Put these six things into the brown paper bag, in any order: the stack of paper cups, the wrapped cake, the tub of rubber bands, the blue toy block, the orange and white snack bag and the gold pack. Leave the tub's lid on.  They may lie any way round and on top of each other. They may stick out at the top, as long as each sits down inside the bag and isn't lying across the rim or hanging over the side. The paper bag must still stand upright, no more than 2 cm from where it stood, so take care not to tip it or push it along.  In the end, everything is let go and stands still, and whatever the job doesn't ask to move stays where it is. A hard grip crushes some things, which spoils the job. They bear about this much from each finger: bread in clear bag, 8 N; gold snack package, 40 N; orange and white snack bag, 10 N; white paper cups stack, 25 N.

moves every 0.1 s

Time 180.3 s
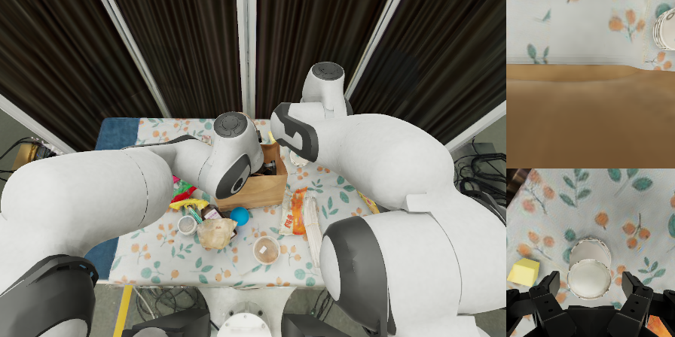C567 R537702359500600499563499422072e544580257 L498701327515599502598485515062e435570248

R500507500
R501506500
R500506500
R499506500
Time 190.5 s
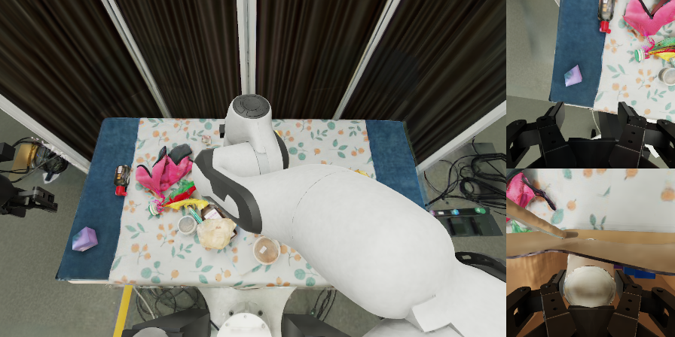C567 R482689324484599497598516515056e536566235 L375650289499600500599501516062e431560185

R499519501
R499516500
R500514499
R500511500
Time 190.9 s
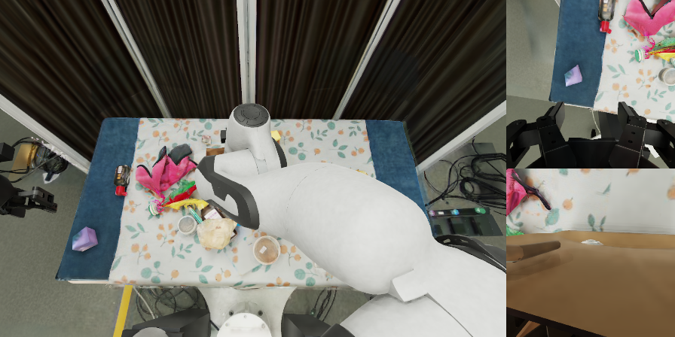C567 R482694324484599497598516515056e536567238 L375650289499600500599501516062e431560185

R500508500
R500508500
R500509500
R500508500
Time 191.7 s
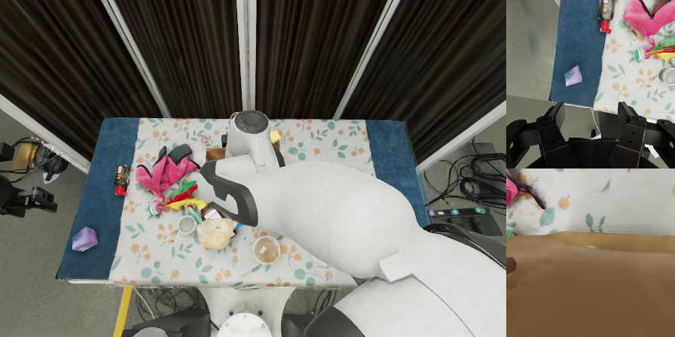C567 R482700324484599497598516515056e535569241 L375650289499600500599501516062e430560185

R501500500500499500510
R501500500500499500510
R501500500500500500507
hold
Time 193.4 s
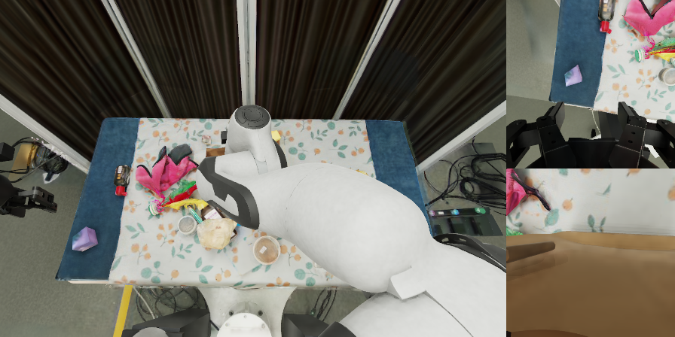C567 R482693324483599497597517515066e536567237 L375650289499600500599501516062e430560185

R500447499
R500446500
R500447500
R501447500
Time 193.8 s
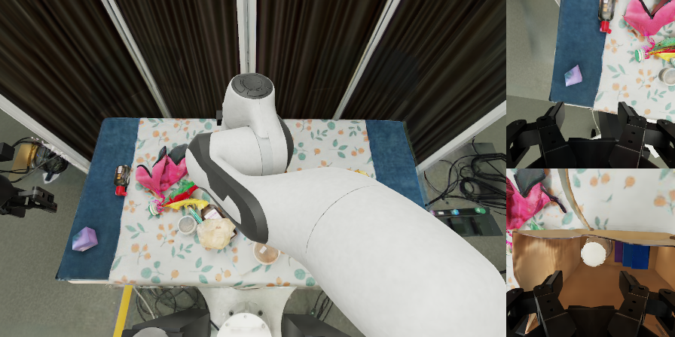C567 R482670324483598497597517516066e539562225 L375650289499600500599501516062e430560185

R501446500
R505453490499500499519
R511462480499500498519
R516482470500500498516
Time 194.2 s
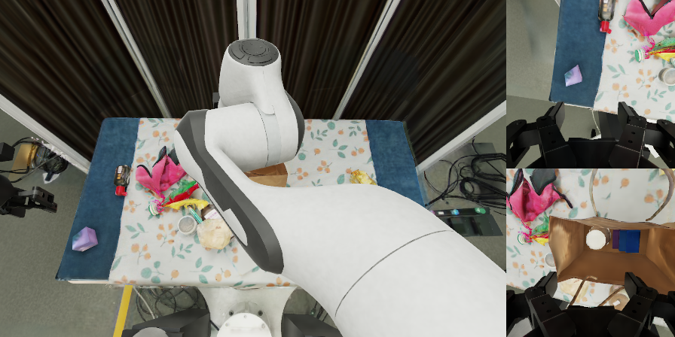C567 R484652319484599497597516516081e541559215 L375650289499600500599501516062e430560185

R517495468501501498507
R517505467500500497500
R511503480
R508510484
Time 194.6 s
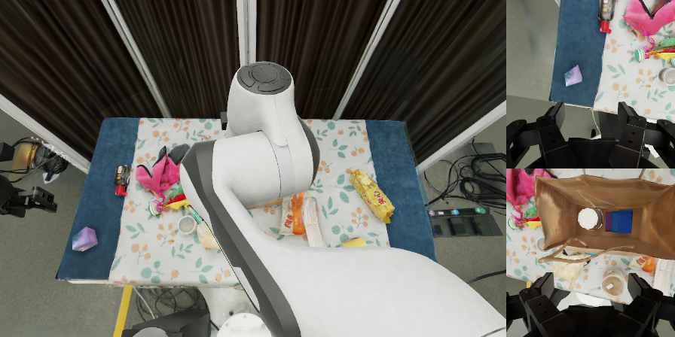C567 R490652307487599497598513516085e543557202 L375650289499600500599501516062e430560185

R509522483501501498500
R512532478501501497500
R507519485
R506517488501500498500
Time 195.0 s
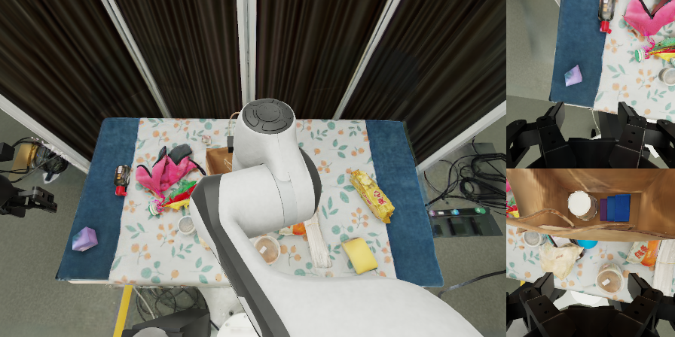C567 R493661300490599497598511515085e544557198 L375650289499600500599501516062e430560185

R508521486
R512532479501500497500
R507521486
R506517488
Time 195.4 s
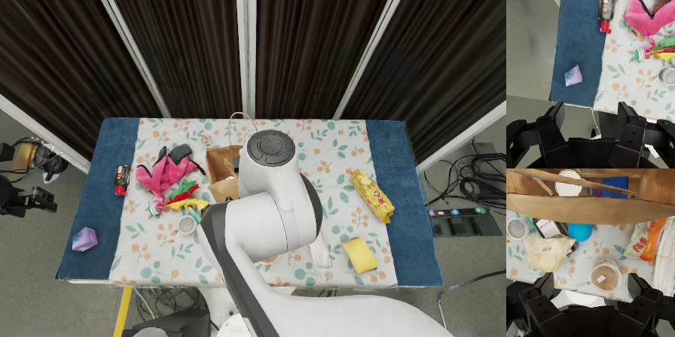C567 R496671293492600498598508516085e544557195 L375650289499600500599501516062e430560185

R508521486501500498500
R511531480501500497500
R506522486
R506518489501500498500
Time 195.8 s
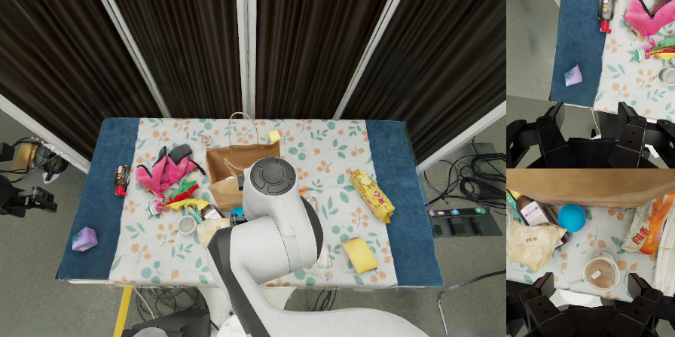C567 R499680287494600498599506516085e544558194 L375650289499600500599501516062e430560185

R508521486500500498500
R511529481501500497500
R506521487
R504515491
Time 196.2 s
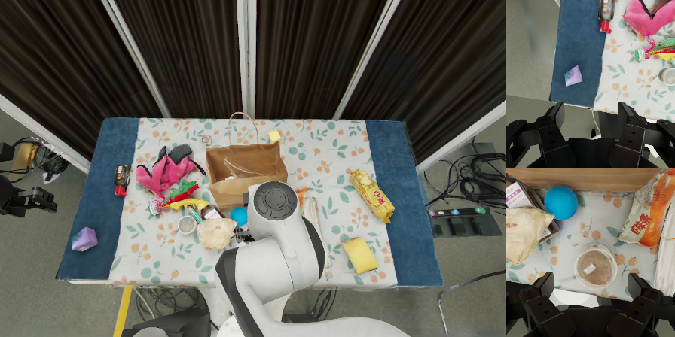C567 R503689281497600499599503516085e544558194 L375650289499600500599501516062e430560185

R504513492500500498500
R505516491
R503513493
R502509496
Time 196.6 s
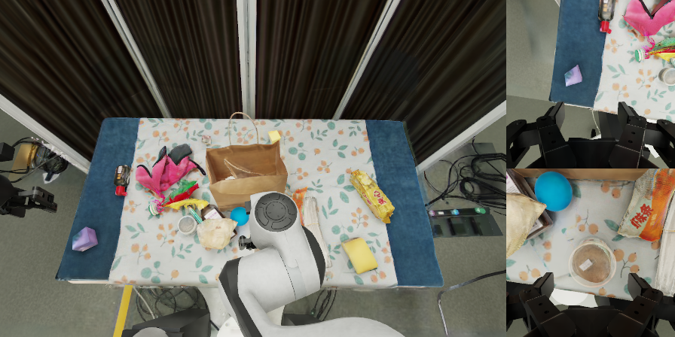C567 R505694277499600499599501516085e543558195 L375650289499600500599501516062e430560185

R501507496
R501507497500500499500
R501507497
R501507497
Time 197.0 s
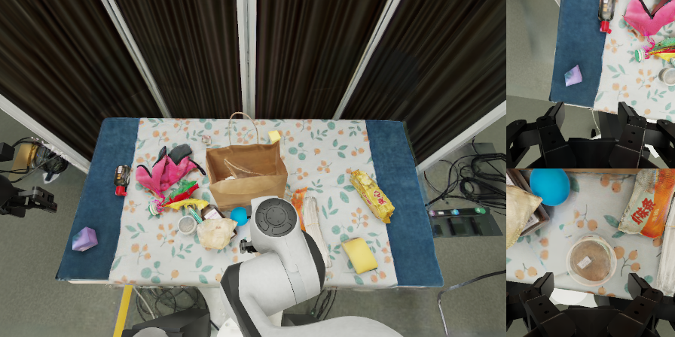C567 R505697275499600499599501516085e543558196 L375650289499600500599501516062e430560185

R502506497
R501504498
R500502500
hold
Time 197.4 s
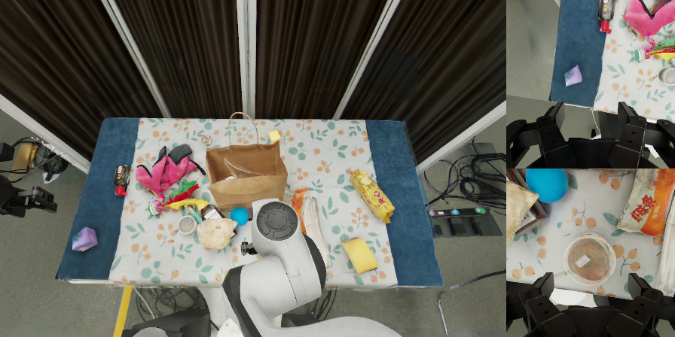C567 R506698275499600499599501516085e542558198 L375650289499600500599501516062e430560185

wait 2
R498516502501501499500
R497530504
R499526503
R501519503
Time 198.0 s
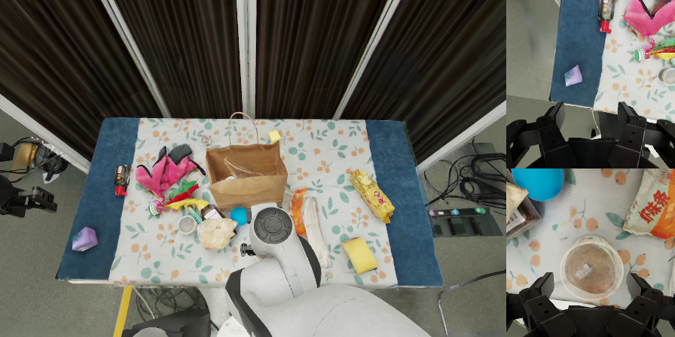C567 R505707275500600499599500515085e540558208 L375650289499600500599501516062e430560185

R500515503
R499520501
R501518501
R501505503
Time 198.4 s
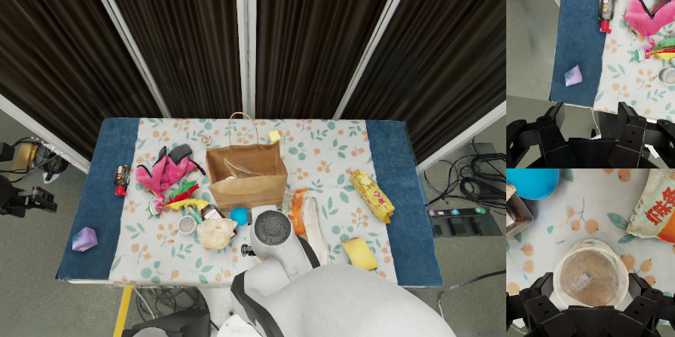C567 R505713275500600499599500515085e538560217 L375650289499600500599501516062e430560185

hold
R500499501501500499460
R500500500500500499460
R500500500500500499460
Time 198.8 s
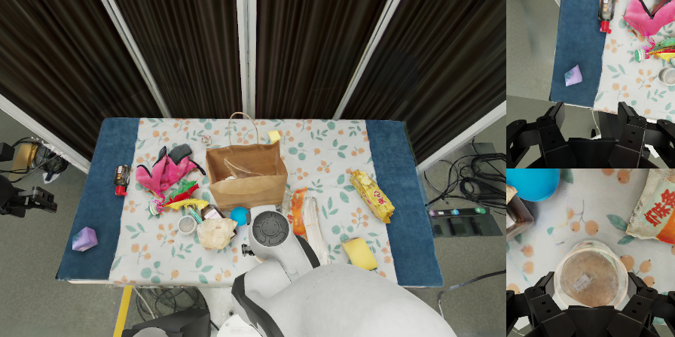C567 R505713276501600500599499515078e538560217 L375650289499600500599501516062e430560185

R501501500500500500460
R500500500500500500460
R500500500500500500460
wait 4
R500489500
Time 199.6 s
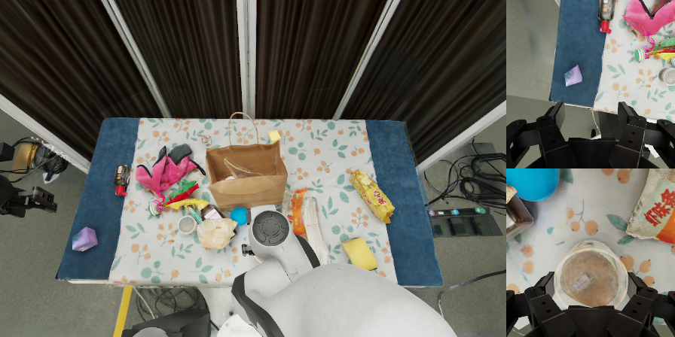C567 R505713276501600500599499515078e539559216 L375650289499600500599501516062e430560185

R500478500
R500468500
R498469498
R499484498
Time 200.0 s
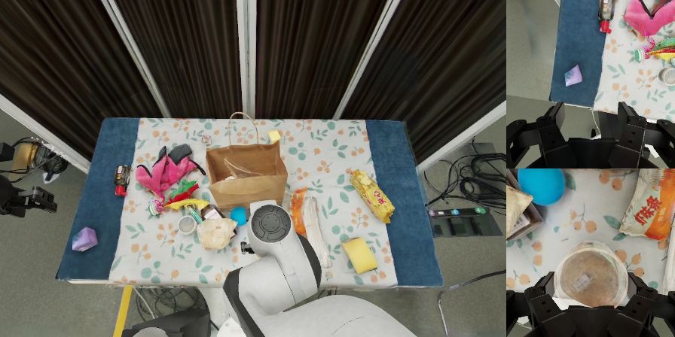C567 R505703276501600500599499515078e540558204 L375650289499600500599501516062e430560185

R500495499
hold
hold
R499499501
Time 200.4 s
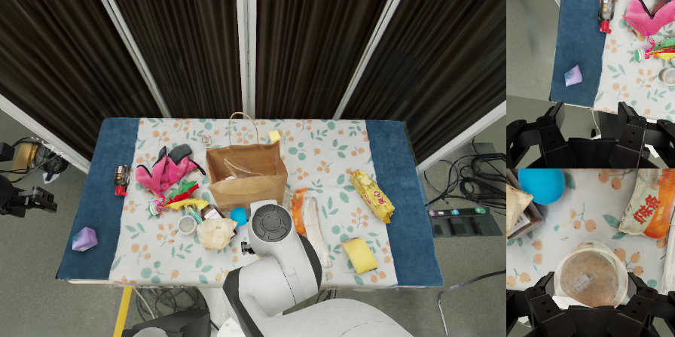C567 R505702275501600500599499515078e541558202 L375650289499600500599501516062e430560185

hold
hold
hold
hold
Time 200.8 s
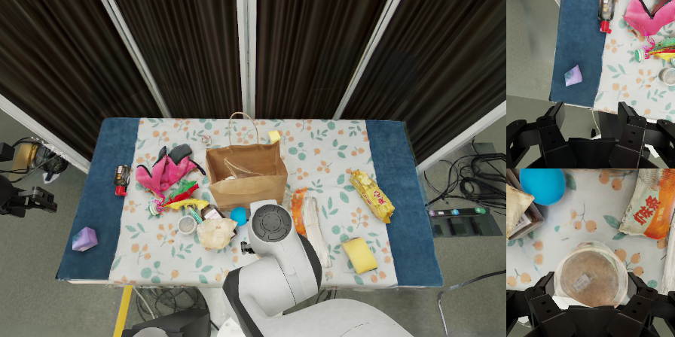C567 R505702276501600500599499515078e541558202 L375650289499600500599501516062e430560185

R499476506
R498453511
R496436514499499498490
R497440512
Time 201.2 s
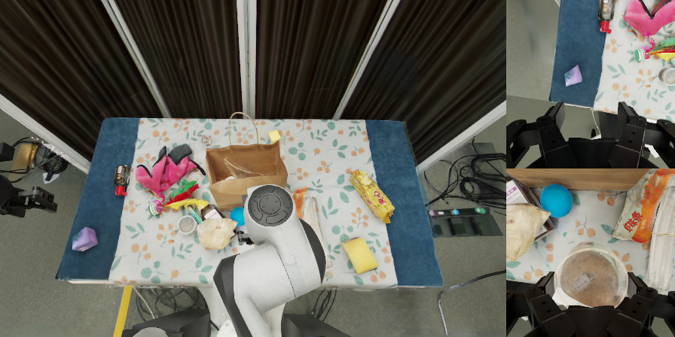C567 R504683280502600500599498516078e545558188 L375650289499600500599501516062e430560185

R498447514499500498490
R500446515500501498490
R499444516500500497490
R498446519500500497490
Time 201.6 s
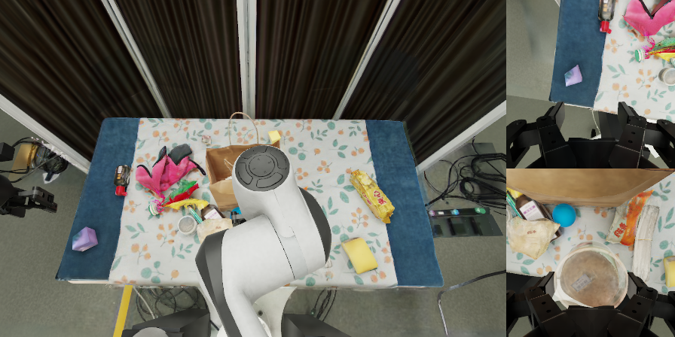C567 R503663285504600501599496516078e547560181 L375650289499600500599501516062e430560185

R497450527500501497490
R496452531499501497490
R494466534
R494478534499500498490
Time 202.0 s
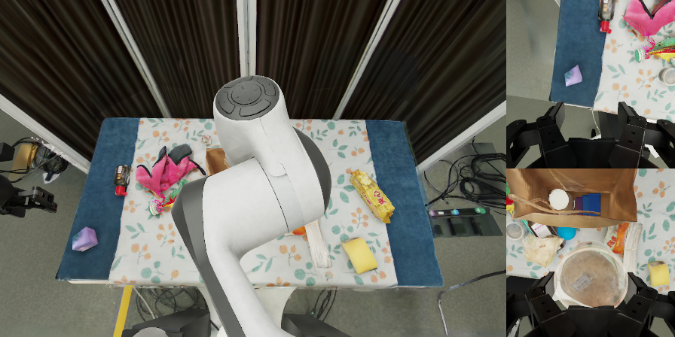C567 R500643299506600501599494516078e545558189 L375650289499600500599501516062e430560185

R495487533500500497490
R497491521
R496494522
R496499528
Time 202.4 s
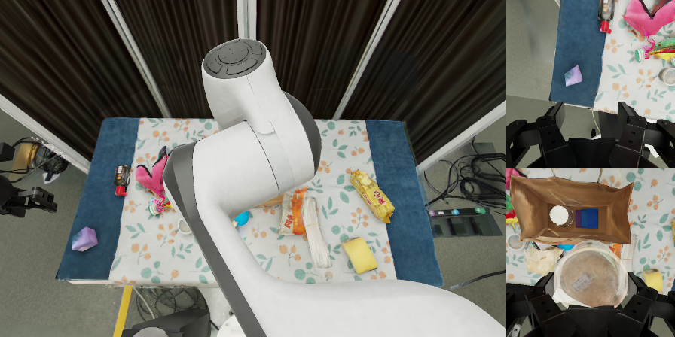C567 R499640308508600501598492516078e543557199 L375650289499600500599501516062e430560185

R493501539500500498490
R495500529
R495501525
R495501527501501498490
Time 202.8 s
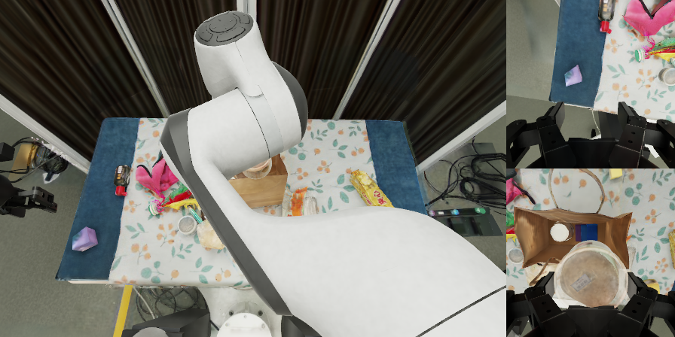C567 R496640320509600501598491516078e541558211 L375650289499600500599501516062e430560185

R495504531
R498515518
R501521503
R501528498
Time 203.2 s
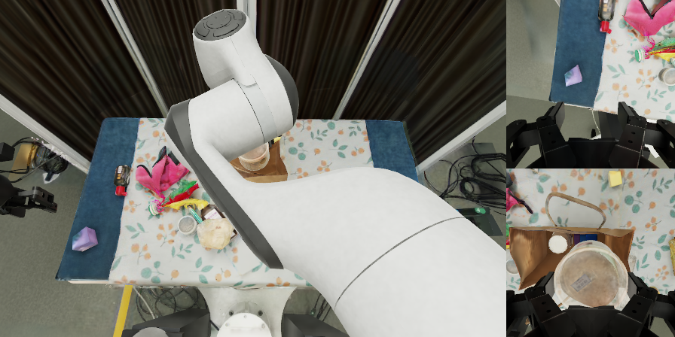C567 R495647326510599501598490516078e540560219 L375650289499600500599501516062e430560185

R500533500
R501536502
R501536502
R501536501
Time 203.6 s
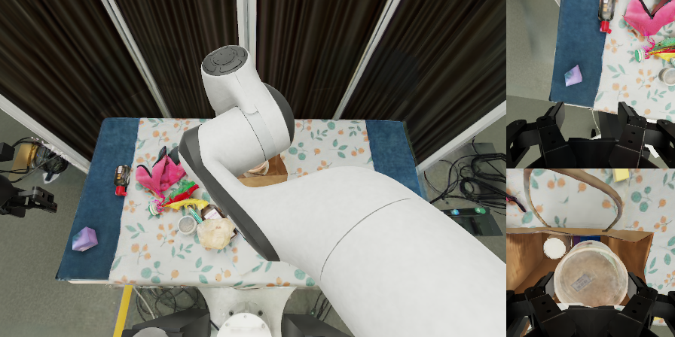C567 R495661326510599501598490515078e539561223 L375650289499600500599501516062e430560185

R500536501
R500536501
R500537501
R501536501
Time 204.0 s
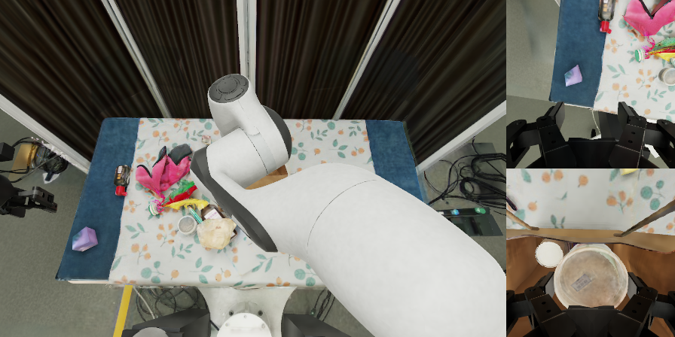C567 R495676326510599501598490515078e538563229 L375650289499600500599501516062e430560185

R501534501
R500521502
R500517502
R500515501
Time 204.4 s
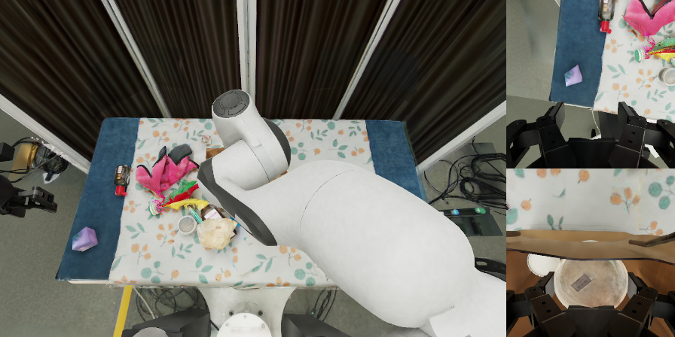C567 R495684326510599501598490515078e538565233 L375650289499600500599501516062e430560185

R501519501
R500514501
R500508501
R500507501
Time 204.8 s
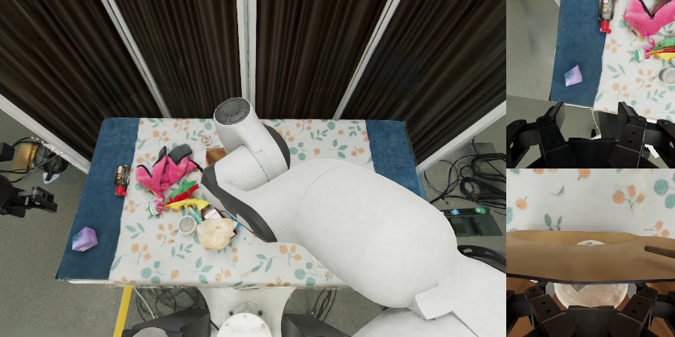C567 R495690326510599501598489515078e537566236 L375650289499600500599501516062e430560185

R500509501
R501510501
R500508501
R500508500
